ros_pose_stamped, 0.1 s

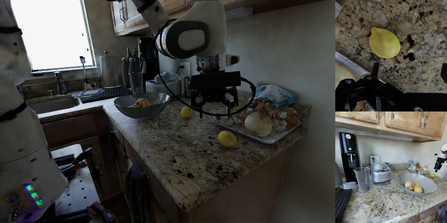R 538 -135 109, 16 0 -99, -61 79 -10, 88. Camera 114 -480 342, 51 78 -36, 82 -56 -4
pose: {position: {x: 0.5379, y: -0.1348, z: 0.1088}, orientation: {x: -0.325, y: 0.942, z: -0.027, w: 0.076}}
gripper: {position: 0.0879}

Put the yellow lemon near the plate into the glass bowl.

pose: {position: {x: 0.5482, y: -0.1564, z: 0.1020}, orientation: {x: -0.341, y: 0.936, z: -0.027, w: 0.083}}
